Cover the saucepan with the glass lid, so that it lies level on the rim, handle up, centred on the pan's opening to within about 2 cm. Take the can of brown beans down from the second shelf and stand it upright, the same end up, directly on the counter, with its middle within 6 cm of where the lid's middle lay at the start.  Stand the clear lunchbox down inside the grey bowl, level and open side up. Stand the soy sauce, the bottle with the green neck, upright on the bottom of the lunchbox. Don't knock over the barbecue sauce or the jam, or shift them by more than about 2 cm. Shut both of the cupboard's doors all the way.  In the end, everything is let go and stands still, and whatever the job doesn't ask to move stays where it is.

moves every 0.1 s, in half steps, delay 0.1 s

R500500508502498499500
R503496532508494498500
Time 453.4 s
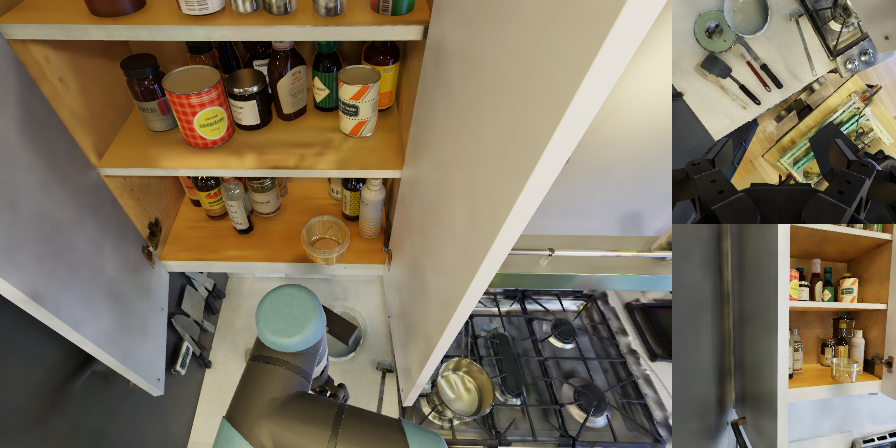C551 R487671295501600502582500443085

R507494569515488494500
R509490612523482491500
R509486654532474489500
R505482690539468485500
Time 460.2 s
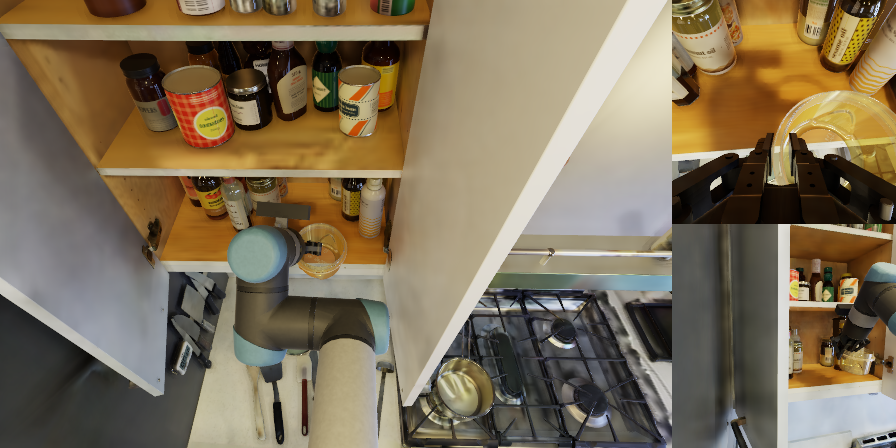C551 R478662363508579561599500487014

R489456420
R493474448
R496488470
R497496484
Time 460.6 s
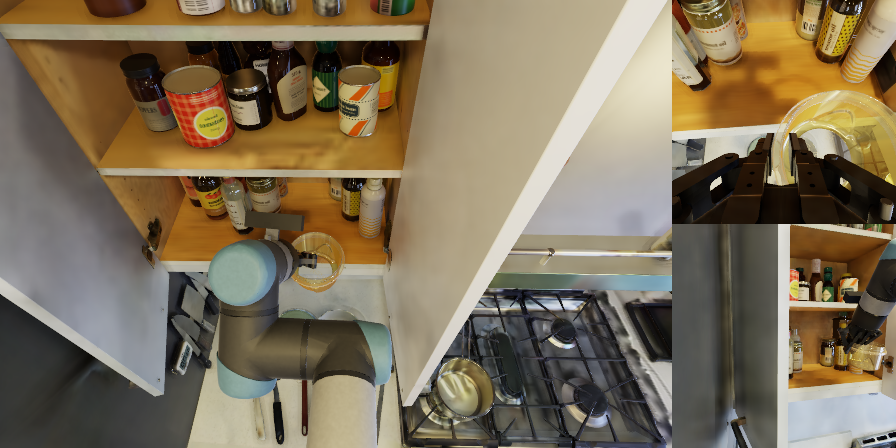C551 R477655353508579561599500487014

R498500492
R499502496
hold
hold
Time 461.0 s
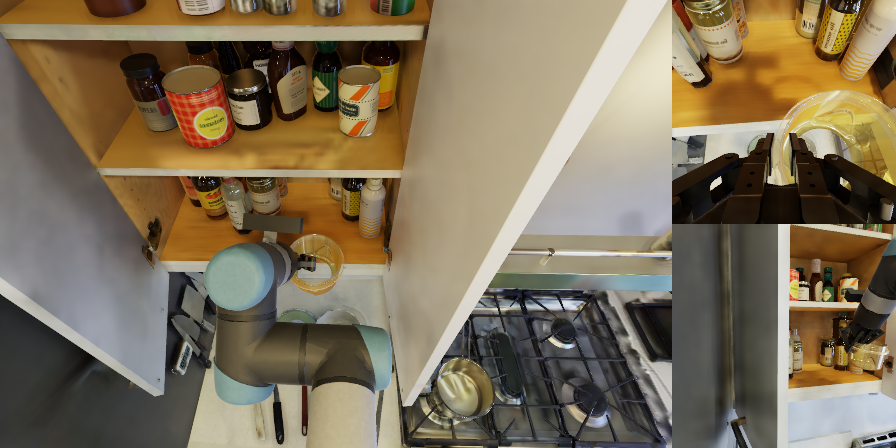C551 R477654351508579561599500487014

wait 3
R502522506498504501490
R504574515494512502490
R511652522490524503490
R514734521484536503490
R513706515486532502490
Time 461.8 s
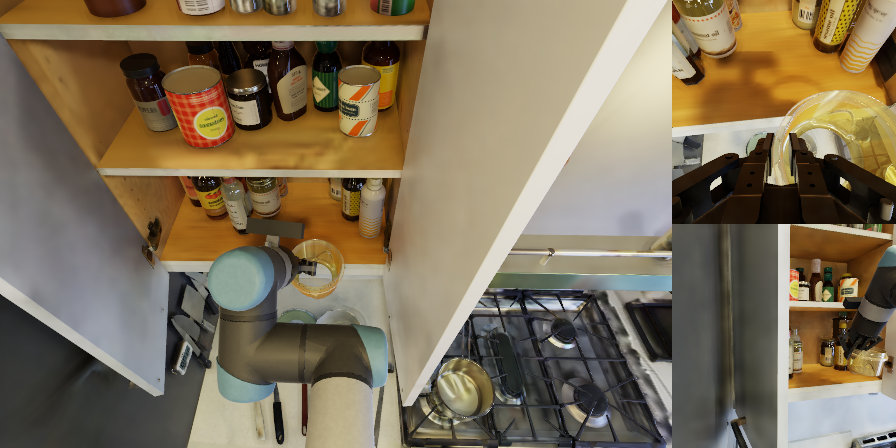C551 R477663353511580559598500482014

R513754496485540500490
R516786468485546498490
R513732467487538499490
R516750441487542498490
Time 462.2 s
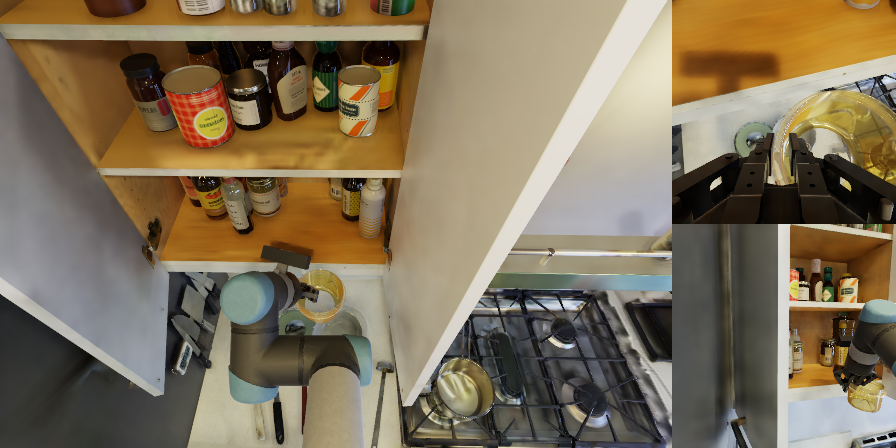C551 R479692353519584551594499467014

R517740420488542495490
R517724408490540495490
R515682415492532494490
R511622437494522495490
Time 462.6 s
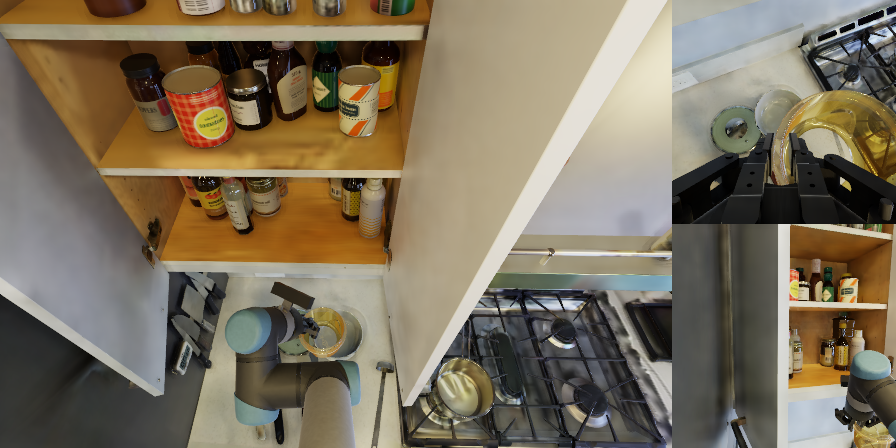C551 R481721345529586543587495451014

R507572460497514497490
R504538478498508499490
R503518489
R501510496
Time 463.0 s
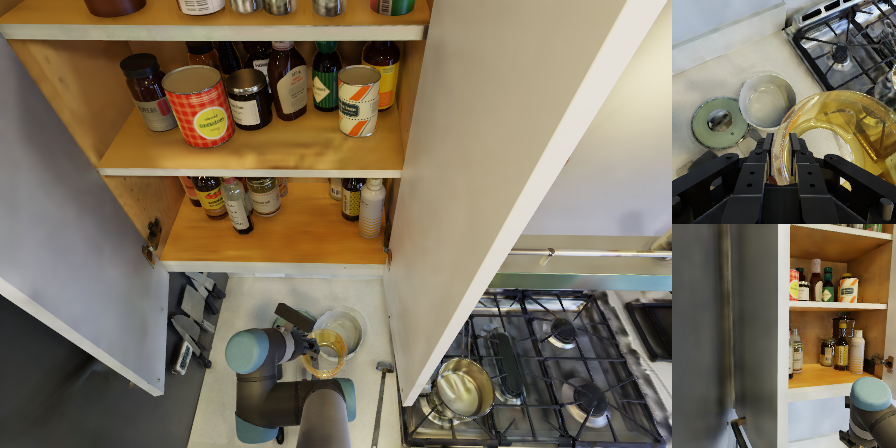C551 R482733339533586539583493445014

R501506498
hold
hold
hold
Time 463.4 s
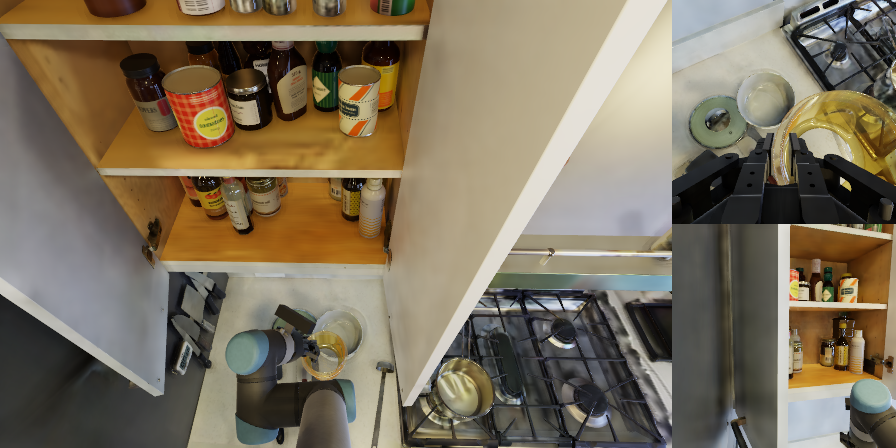C551 R482734338533586538583493444014

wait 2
R499504511502498499490
R499518534502494501490
R501544568505488503490
R504576609506482505490
R508610643507476504490
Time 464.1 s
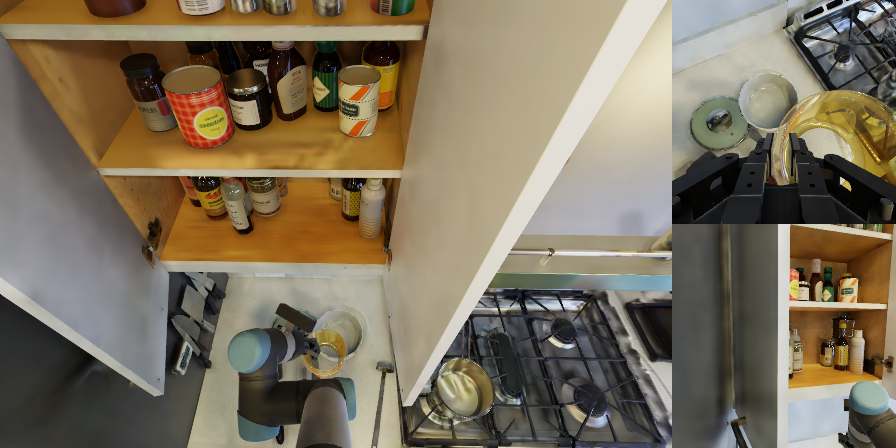C551 R482736342532586540584494446014

R515646666509470504490
R521678675513466502490
R526702669515464502490
R522662625513472502490
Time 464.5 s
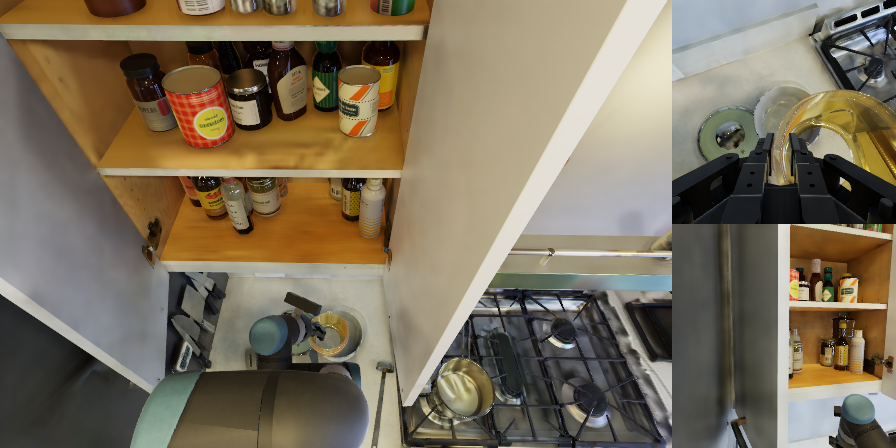C551 R483752360526585546590497456014

R525670607515472500490
R526670588515472500490
R528674575514472498490
R525660559514476498490
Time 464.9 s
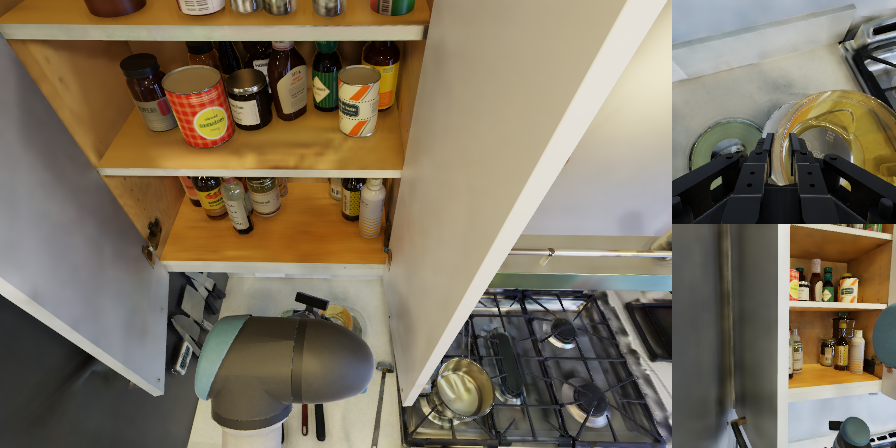C551 R486774374519582553594499467014

R520628540512480497490
R514586525508488498490
R508550514506492498490
R505524509
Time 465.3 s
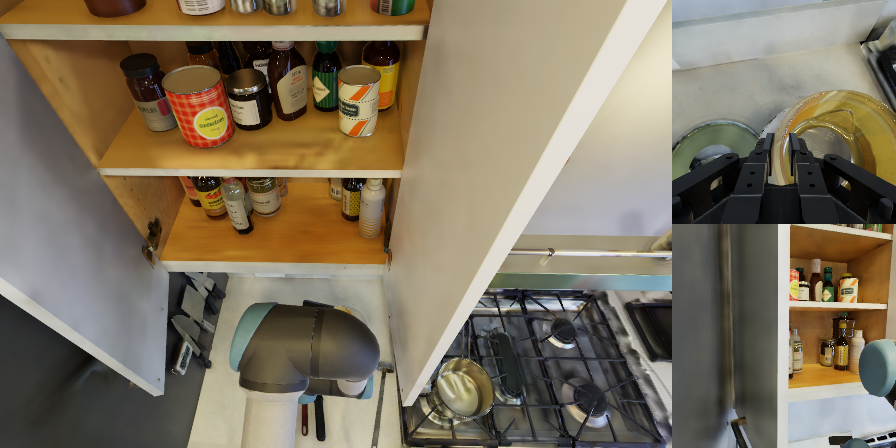C551 R489790380515579559597500475014

R502510506
R501504504
hold
hold
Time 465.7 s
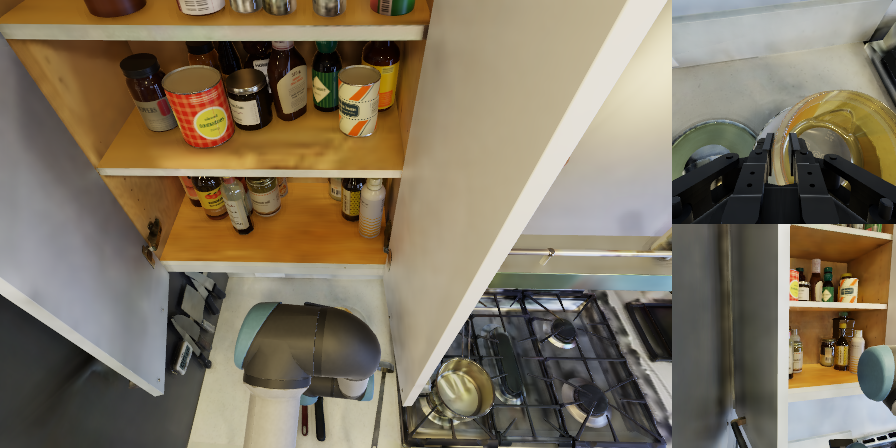C551 R489792380515579560597500476014

hold
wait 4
R501540502
R499616502
R500656500
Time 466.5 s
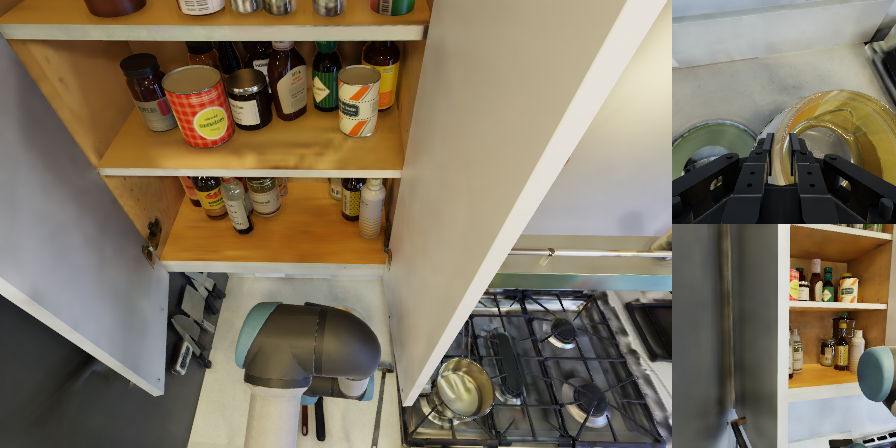C551 R489794381514579560597500477014

R499638498
R499600496
R499558496
R499530498
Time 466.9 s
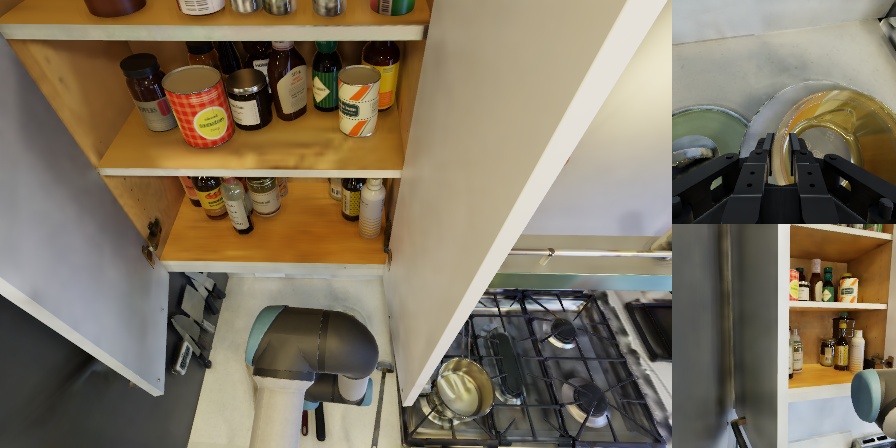C551 R489810381514579560597500477013

R499512498
hold
R500492500
R500488500
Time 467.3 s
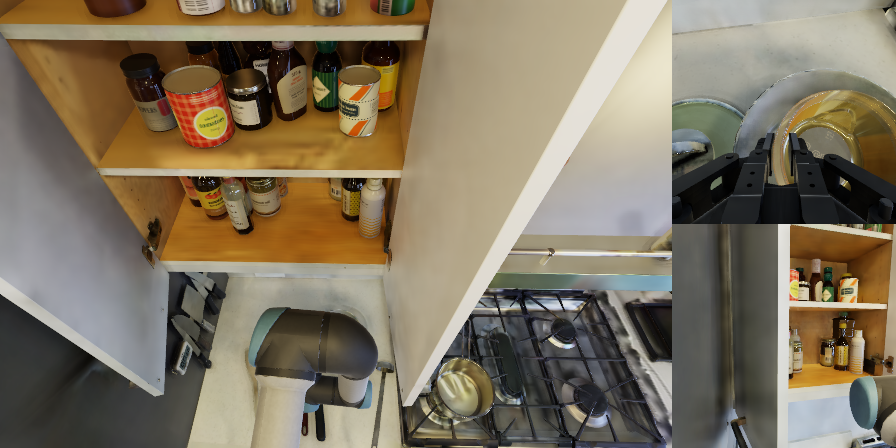C551 R489814381514579560597500477013

R500488500
R500490500
R501490502
R499494502
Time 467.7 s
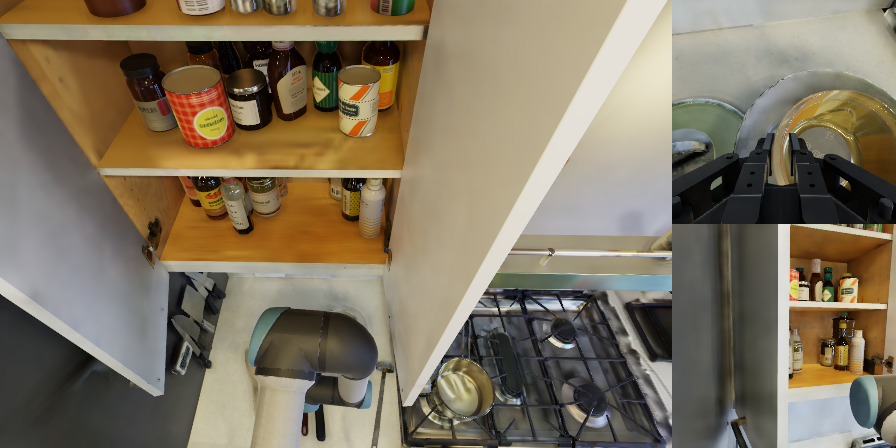C551 R489813380514579560597500477013

R499496502
hold
hold
hold
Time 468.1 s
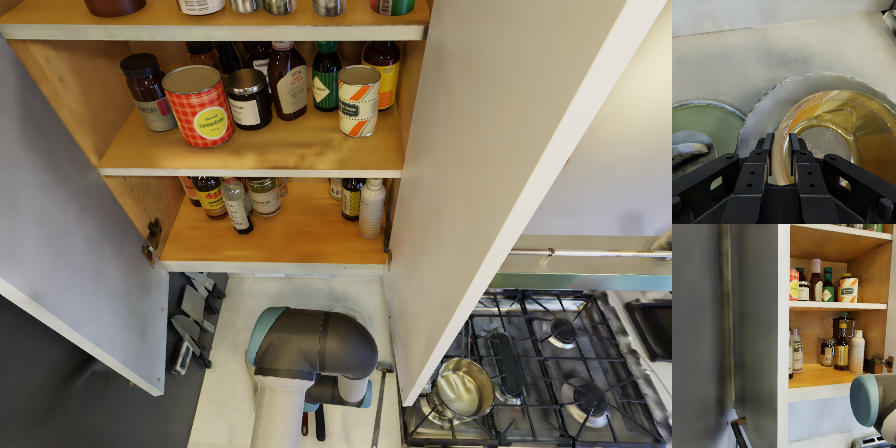C551 R489812381515579560597500476013

hold
R500502500500500500514
R500502500500500500513
R500502500500500500513
R500502500500500500513
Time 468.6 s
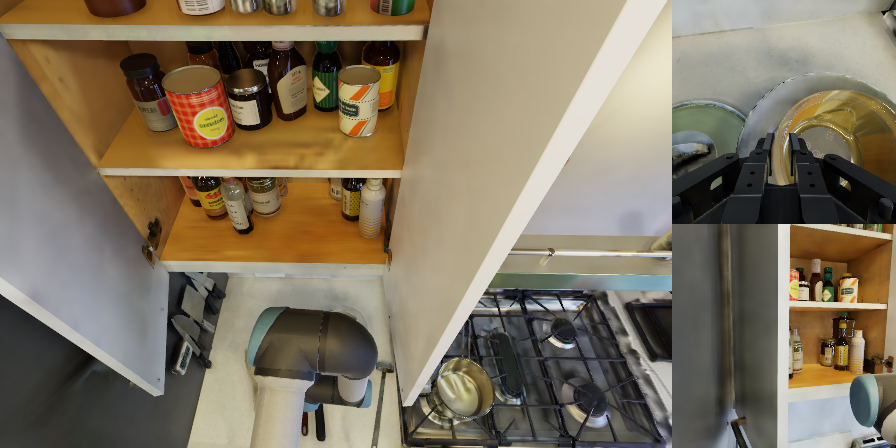C551 R489812381515579560597500477017

R500502500500500500506
hold
hold
hold
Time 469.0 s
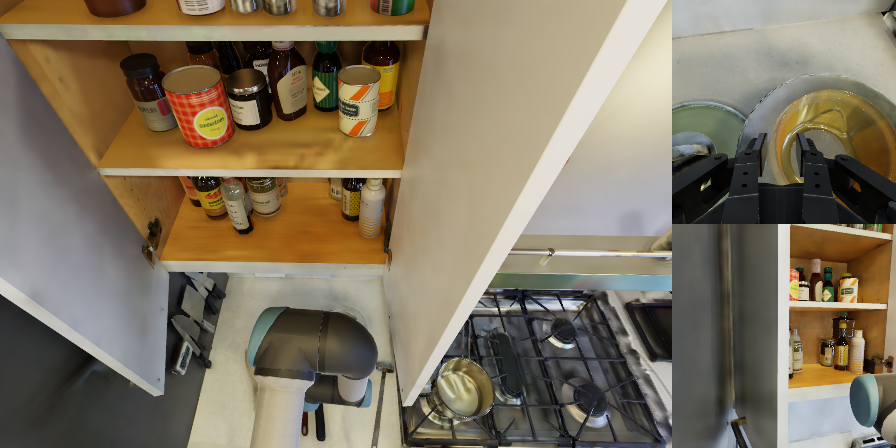C551 R489812381515579560597500477026

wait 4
R500494494
R499486490
R496470478
R494452471
R491428463
R490410459
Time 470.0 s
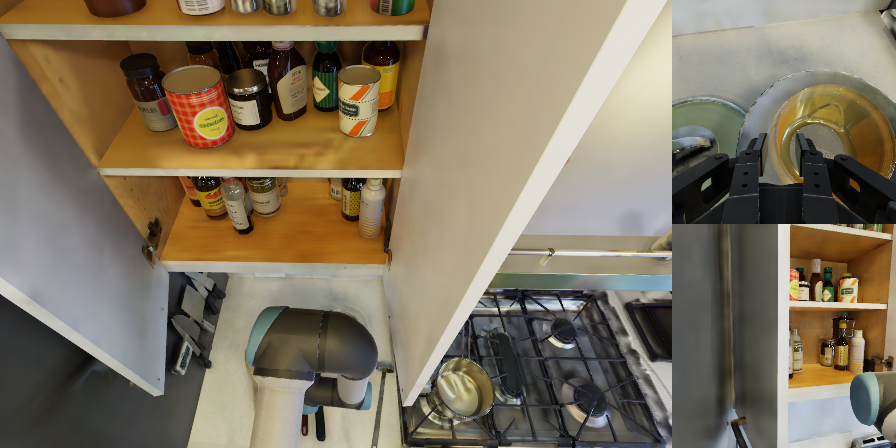C551 R488810378514579560597500477026

R489402463500500500524
R491400469500500500524
R494422479500500500524
R497446488500500500524
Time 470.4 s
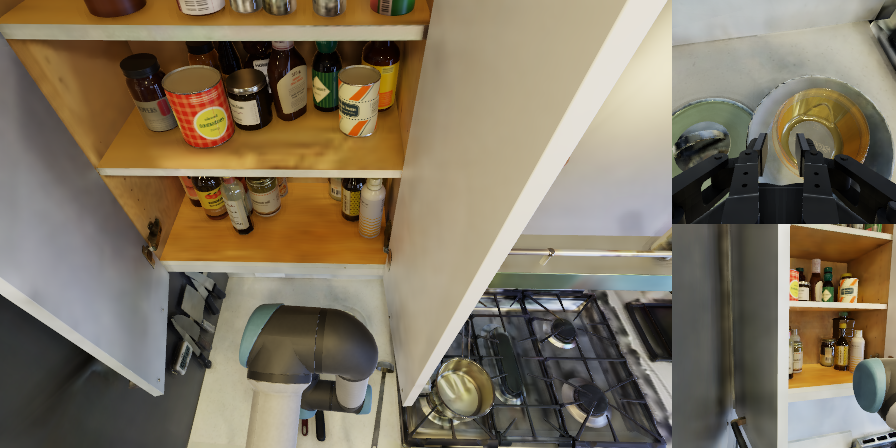C551 R487800374514579560597500477033

R498466494500500500511
R499480498
R500486500
R500490500
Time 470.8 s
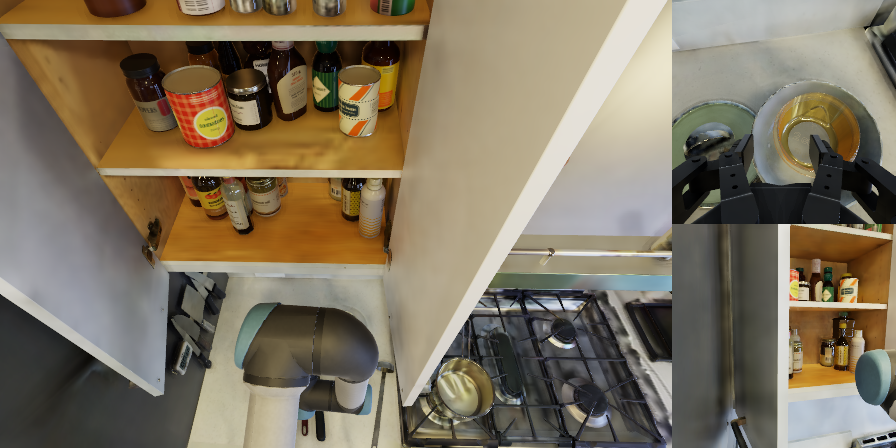C551 R487795372514579559597500477050

R501492502
R501494502
hold
hold
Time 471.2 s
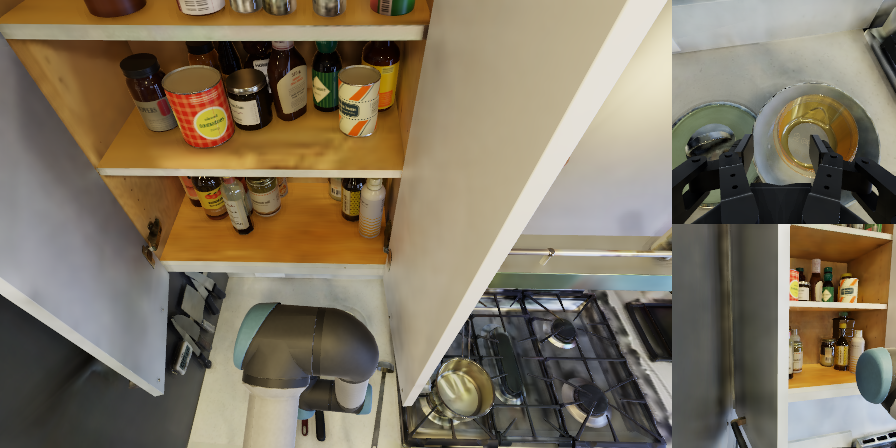C551 R487794373514579559597500477050

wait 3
R498504501500502500500
R495510504499506502500
R488520508495514506500
R481530514492522509500
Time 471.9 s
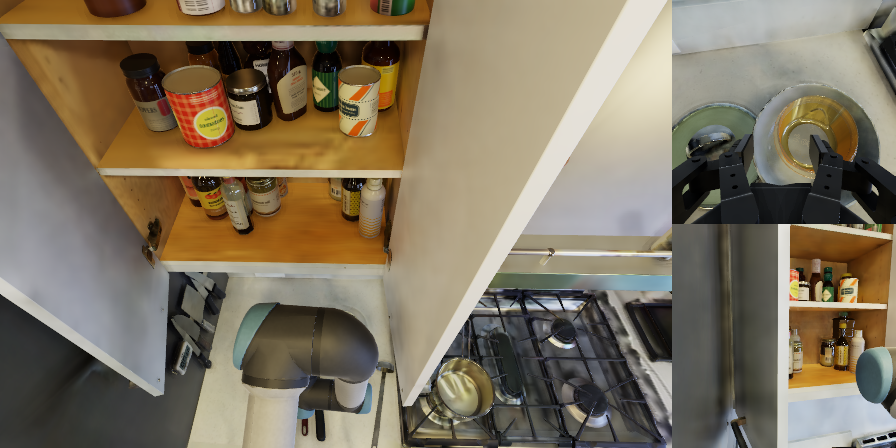C551 R487794373515579559597500476050

R472542518488530510500
R462548521484538511500
R453554524482546511500
R443554527482554509500
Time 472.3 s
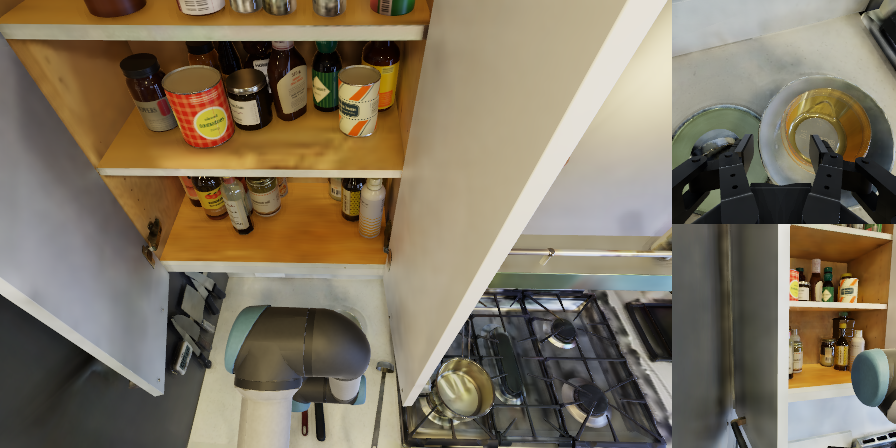C551 R484798375518582554593503465050

R437552527483558507500
R429548527487562504500
R424540524490564501500
R419530521493566496500
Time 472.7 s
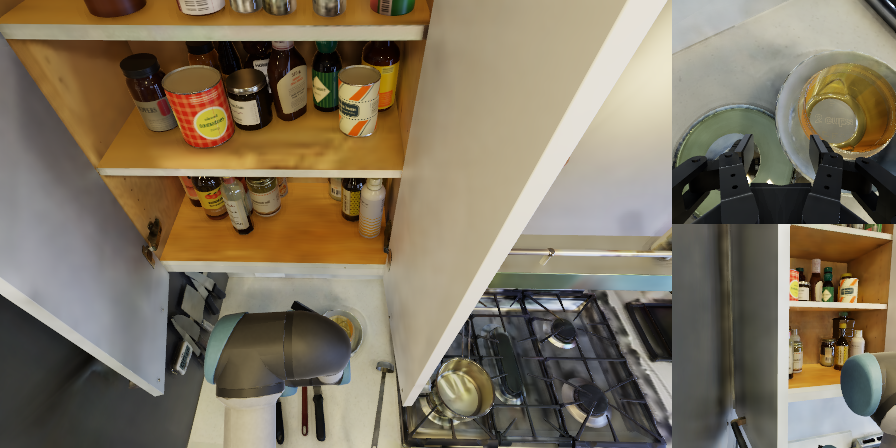C551 R477803379527586543582503443050

R416520518496564493500
R413510517499562488500
R413502515502558485500
R414494512506552484500
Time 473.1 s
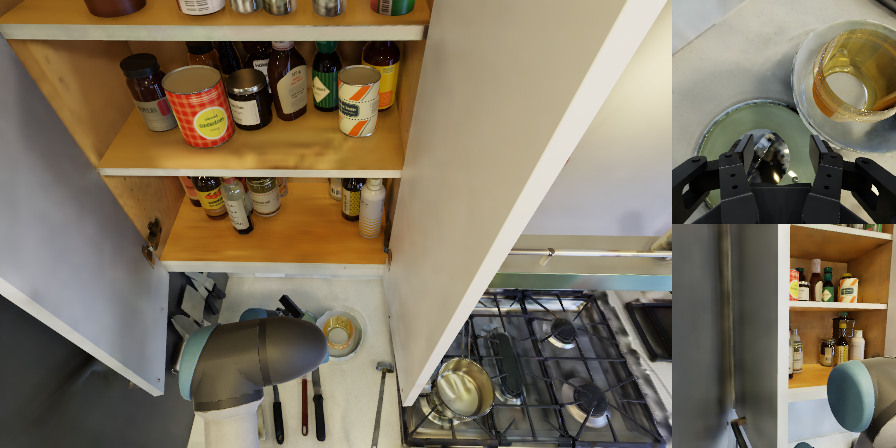C551 R467806381539586532564500423050

R419488509508546483500
R425484507510540483500
R435484504510534485500
R447486503511526487500
